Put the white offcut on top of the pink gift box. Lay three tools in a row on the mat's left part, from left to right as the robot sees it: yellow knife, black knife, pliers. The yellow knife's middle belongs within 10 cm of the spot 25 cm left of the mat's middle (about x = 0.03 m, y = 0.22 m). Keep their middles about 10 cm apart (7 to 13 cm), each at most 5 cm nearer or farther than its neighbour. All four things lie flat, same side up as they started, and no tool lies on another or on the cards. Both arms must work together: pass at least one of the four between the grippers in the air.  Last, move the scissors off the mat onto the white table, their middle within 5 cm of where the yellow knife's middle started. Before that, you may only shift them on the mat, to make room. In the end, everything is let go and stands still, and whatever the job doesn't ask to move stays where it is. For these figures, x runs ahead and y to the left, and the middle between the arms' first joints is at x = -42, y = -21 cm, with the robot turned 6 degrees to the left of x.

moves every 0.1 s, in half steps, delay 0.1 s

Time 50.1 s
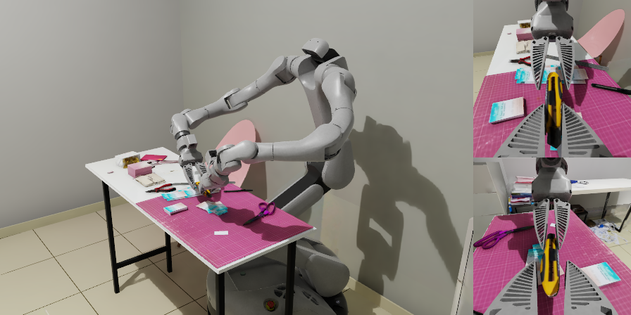C521 R461698681533556424409499460054e502641793 L464700671472567569592498539029e571617606

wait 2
R495476513
R492450523
R490450516 L499500474500484500490
R494464506e483472524 L500500447500468500490
R499474496e484472522 L508504435501462498490
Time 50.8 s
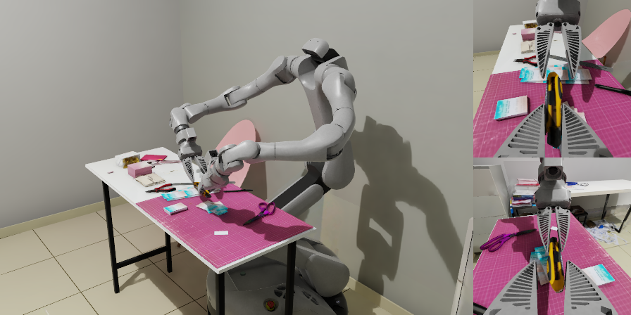C521 R461691683534556425409501459054e501639796 L462699667464567565587500549029e575616605

R491476490503504503500 L513508434499464497490
R498482480503504503506 L513508434499464497490
R507492475504504501506 L513508434501462498490
R509500469504506501500 L514510437501464496490
R511502463504506501500 L516512438499464496490
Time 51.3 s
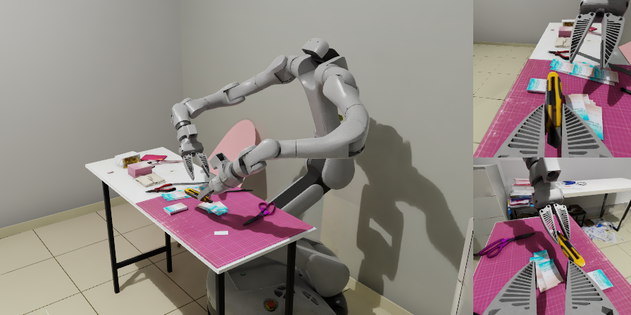C521 R461687679530559425407500463058e499636798 L462699650444566550567499575029e591611602

R515504463504504501500e492492497 L512508436499464497490
R515504465504504501500e491490495 L514510437499464496490
R506494464503506503500 L514510437499464496490e543500505
R509498463504506501500 L515510440501464498490e542510506
R515502463504506499500 L529524455504466495490
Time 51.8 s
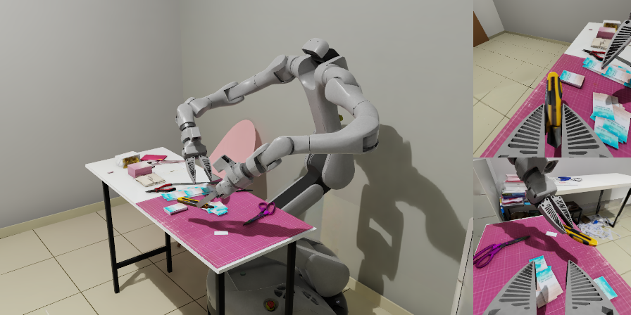C521 R464689670526562426406500467058e498635796 L461697631430566528537501593029e601608602

R513500462504506501500 L534526457502468494490
R515500463504506501500 L537516454499468497490
R515502463504504501500 L544518458501468498490e554524515
R516502461504504499500 L553522464501470496490e562542522
R514500460504506501500 L566540475505470493490
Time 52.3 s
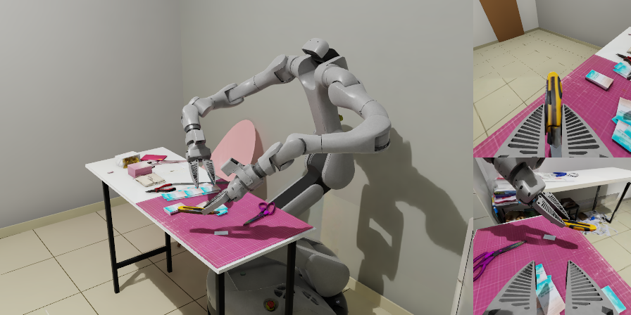C521 R467690661522565427404501472058e497636791 L468698617425566505508501600029e612610604

R514500460504506501500 L562534475504470495490
R515502463504504501500 L557524469503468497490
R516506461504504501500 L553520470505468498490e548540525
R515508459504506501500 L551518469503470499490e545542529
R515512457504506499500 L552516467503470499490
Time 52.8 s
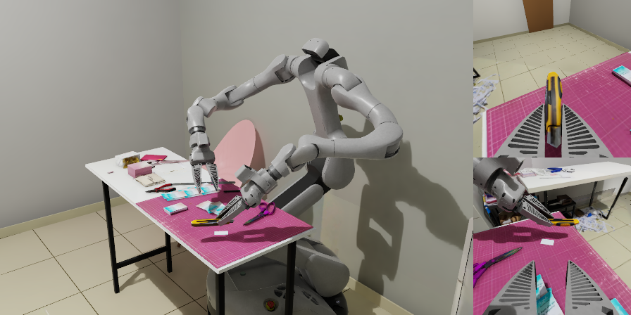C521 R470691651517568428403500477058e498638783 L481702606427567484479500598029e624618610

R517516457504506499500 L550514467503470499490
R515520457504506501500e514518454 L546512465503468499490
R518522455506506502500e517518453 L544508465504468501490
R522526455504508499500 L540506463503470503490
R520526456504508499500 L540512463502470501490
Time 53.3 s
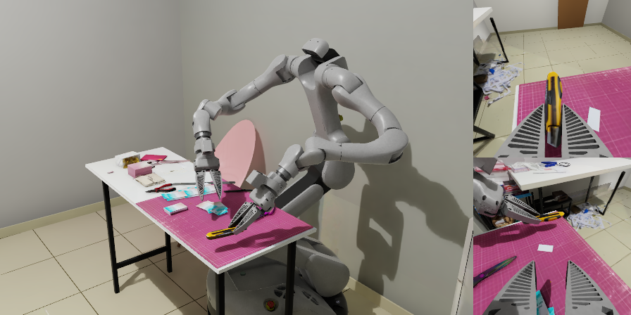C521 R473695640512570430401500483058e500640772 L493705596435567465453500588029e631626616

R521528459506506500500 L533526471502476501490
R522528457506506500500 L526538481502480501490e508542531
R518524455506506502500 L514532484500488500490e504536525
R518524455506506502500 L501522496
R520524456504506499500 L498518499
